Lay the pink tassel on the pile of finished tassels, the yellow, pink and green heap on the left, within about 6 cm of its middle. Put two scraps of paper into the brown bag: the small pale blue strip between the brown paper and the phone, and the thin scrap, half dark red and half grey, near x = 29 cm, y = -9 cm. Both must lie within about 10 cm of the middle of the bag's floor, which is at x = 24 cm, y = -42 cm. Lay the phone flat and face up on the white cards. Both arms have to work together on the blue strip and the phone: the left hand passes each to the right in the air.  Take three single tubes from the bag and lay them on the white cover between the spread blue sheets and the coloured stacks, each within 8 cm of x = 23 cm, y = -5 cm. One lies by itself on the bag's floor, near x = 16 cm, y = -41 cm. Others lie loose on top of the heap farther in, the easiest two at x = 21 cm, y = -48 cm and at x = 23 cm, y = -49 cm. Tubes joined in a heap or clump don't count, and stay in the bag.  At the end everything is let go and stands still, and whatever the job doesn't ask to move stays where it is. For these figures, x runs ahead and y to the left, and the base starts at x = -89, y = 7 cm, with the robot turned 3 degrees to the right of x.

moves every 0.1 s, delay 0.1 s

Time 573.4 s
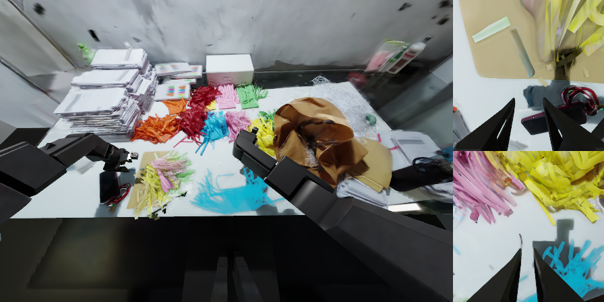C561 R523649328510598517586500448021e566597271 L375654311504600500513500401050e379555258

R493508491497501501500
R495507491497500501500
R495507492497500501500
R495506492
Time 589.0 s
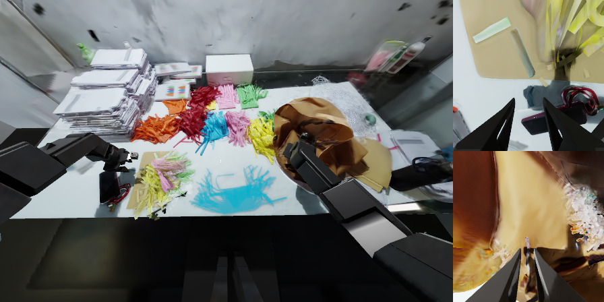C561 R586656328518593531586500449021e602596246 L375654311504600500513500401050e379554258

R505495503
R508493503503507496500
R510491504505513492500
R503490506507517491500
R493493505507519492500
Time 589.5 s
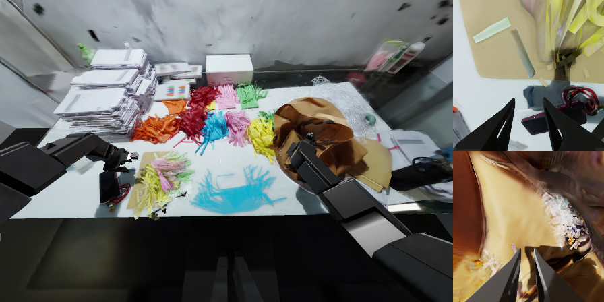C561 R593654327533589531577494437021e600597246 L375654311504600500513500401050e379554258

R493493508508520492500
R500492510508521490500
R504495508507522490500
R503498508506522490500e445512515
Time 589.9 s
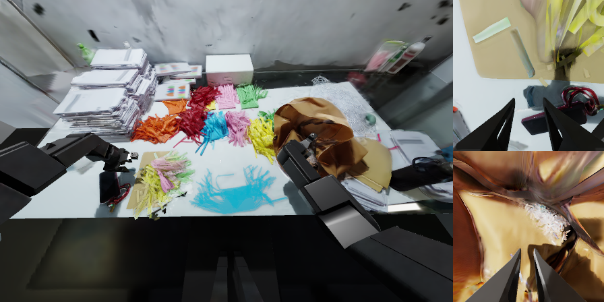C561 R595651328556578528554492416021e587602250 L375654311504600500513500401050e379554258

R506503507506522491500e438510516
R504512505506523494500
R507513503504521494500
R508514504504519496500
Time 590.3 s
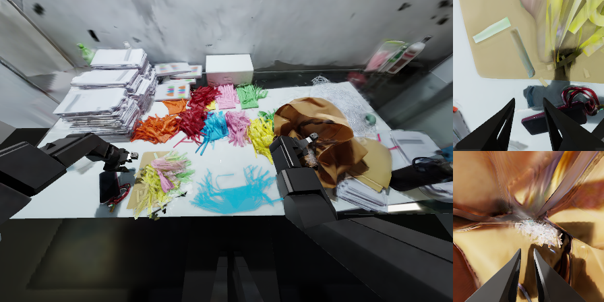C561 R602650331577562516524496403021e567605256 L375654311504600500513500401050e379554258

R505512505503514497500
R500512502501511500500
R494508502500505501500
R490505503
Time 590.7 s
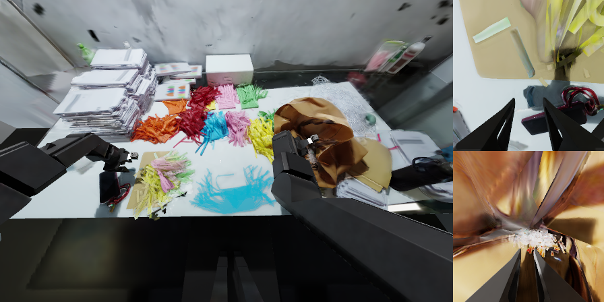C561 R608653331583555504505500400021e558601265 L375654311504600500513500401050e379554258

R489501504
R490500505
R491499506
R490499505
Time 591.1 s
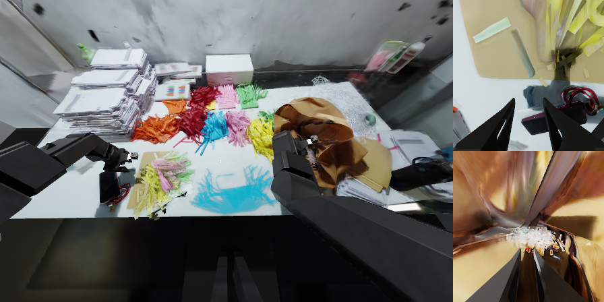C561 R608654331583556503504499400021e558601266 L375654311504600500513500401050e379554258

R492499505
R496498503
R500499501
hold
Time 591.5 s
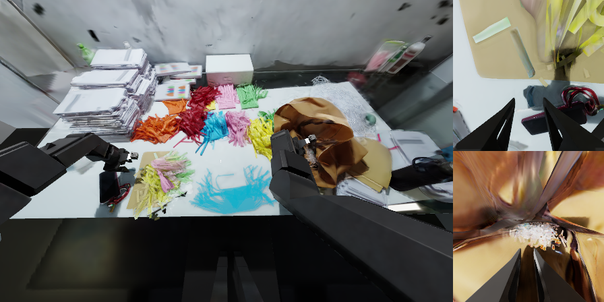C561 R605654332582557504505499400021e557601266 L375654311504600500513500401050e379554258

hold
R510499502500501500500
R520499503500503501500
R528498503500504500500
R537496502500504499500
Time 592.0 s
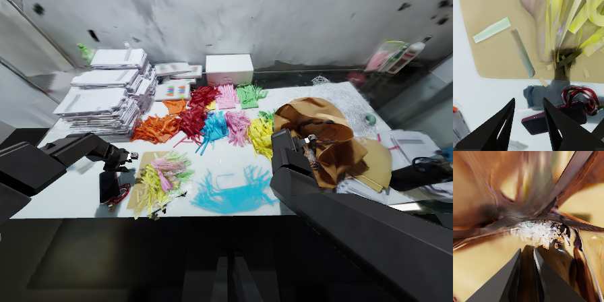C561 R606655334581559503504500400021e558600268 L375654311504600500513500401050e379554258

R530501498
R522505497
R512505496
R509501496
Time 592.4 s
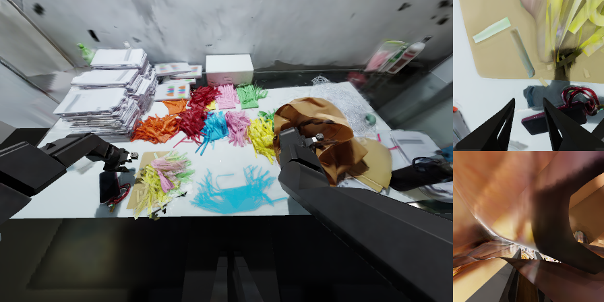C561 R614655334581559501502500400021e564598271 L375654311504600500513500401050e379554258

R508497498
R509497498
R508499498
R508500498
R506503498
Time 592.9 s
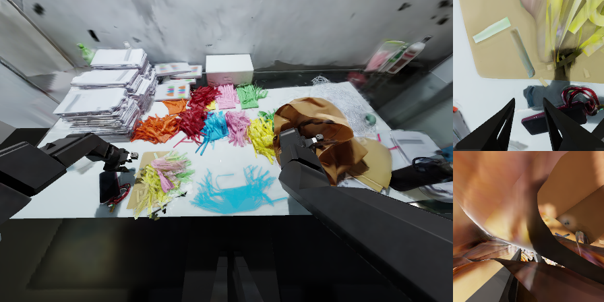C561 R615656334581559501502500400021e564597271 L375654311504600500513500401050e379554258

R504503499
R504501499
R505500498
R505500498
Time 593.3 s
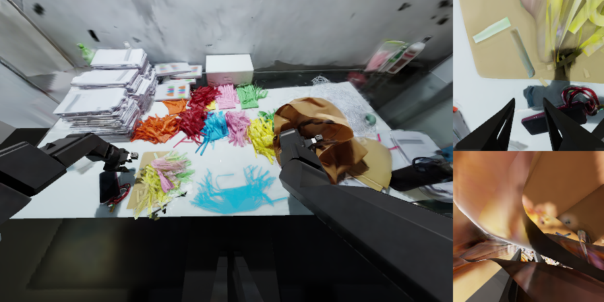C561 R615657334581558501501500400021e564597272 L375654311504600500513500401050e379554258

R505500498
R504500498
R503500498
R502500499
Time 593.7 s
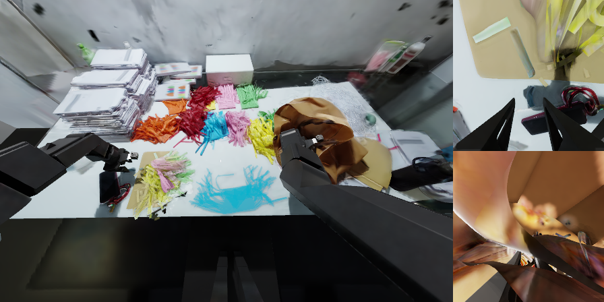C561 R616657334581558501501500400021e565597272 L375654311504600500513500401050e379554258

hold
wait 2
R500500500500500500495
R500500500500500500495
R499500500500500500494
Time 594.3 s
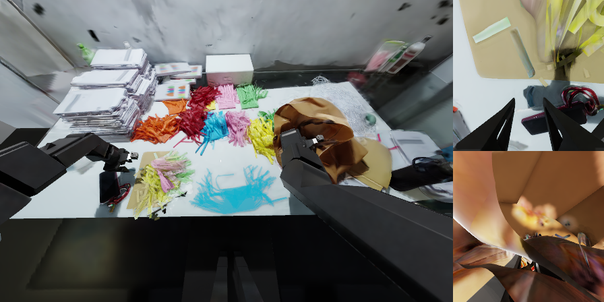C561 R616657334582558501501500400018e565597272 L375654311504600500513500401050e379554258

R499500500500500500494
R499500500500500500494
R499500500500500500495
R499499500500500500495
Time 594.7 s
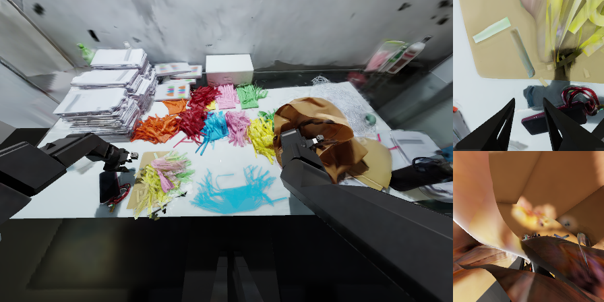C561 R617657334582558501501500400008e565597272 L375654311504600500513500401050e379554258

R499500500500500500495
hold
hold
hold
R499500500500500500507
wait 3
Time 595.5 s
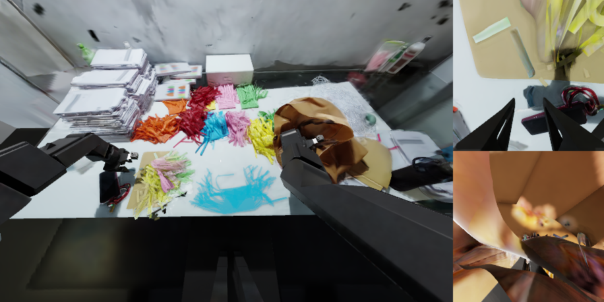C561 R617657334582557501501500400003e565597271 L375654311504600500513500401050e379554258

R491495500500499500500
R483490500500498501500
R471485502501493499500
R461484502502490498500
R452482497502485499500
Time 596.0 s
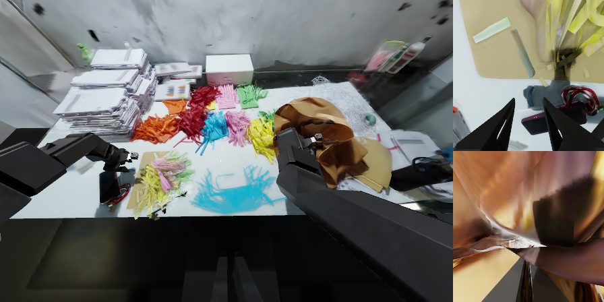C561 R610654334581559503505498400003e562600268 L375654311504600500513500401050e379554258

R450478494502481500500
R449475490504478499500
R446475488504476500500
R445475490504474500500
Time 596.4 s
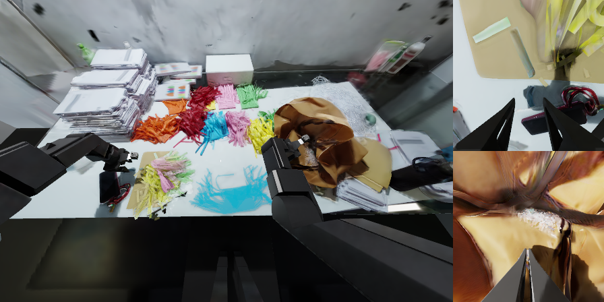C561 R589650329575563522531497405003e559607252 L375654311504600500513500401050e379554258

R451475491504474499500
R450480493503476499500
R444486494502477500500e495505475
R439493497501477501500e486504479
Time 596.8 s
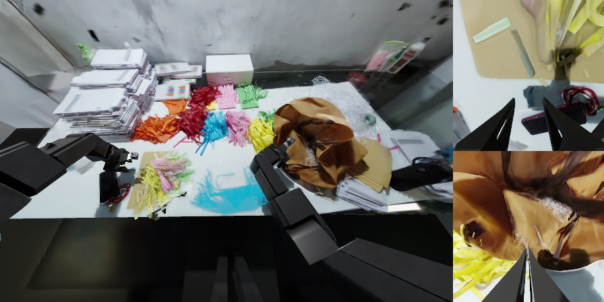C561 R569644326563562547562497421003e564610240 L375654311504600500513500401050e379554258

R436501494500480504500
R432501497500479503500
R434499498500479503500
R434499498500479502500
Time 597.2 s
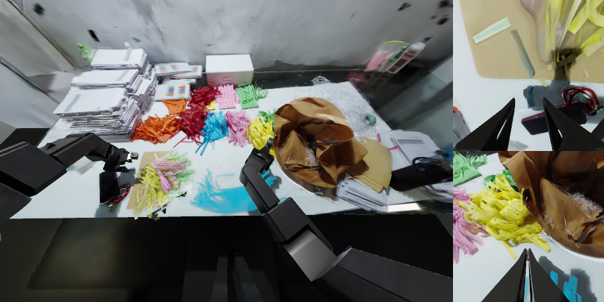C561 R546646325545564562582498443003e560611236 L375654311504600500513500401050e379554258

R435500496499479502500
R435501496499479502500e492498508
R437502496499480501500e493497512
R448508499500484500500
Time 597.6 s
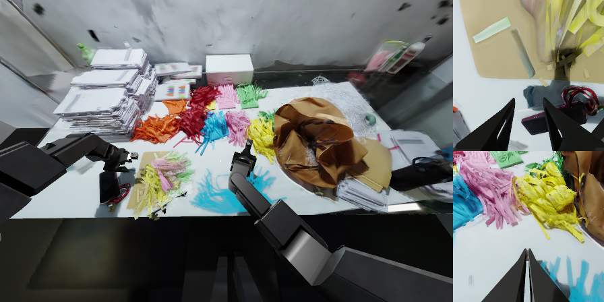C561 R522648324524567570595499469003e557611237 L375654311504600500513500401050e379554258

R458511505501489501500
R469518503499494501500
R478520502
R488516502
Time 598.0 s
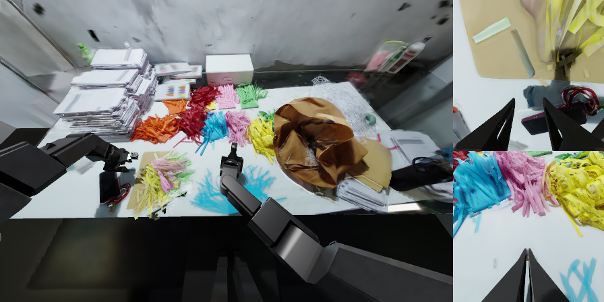C561 R508654325513567573598500482003e552610240 L375654311504600500513500401050e379554258

R493512501e495497509
R496503502501500500517e499497509
R496495505503498498517
R498494503502499499511
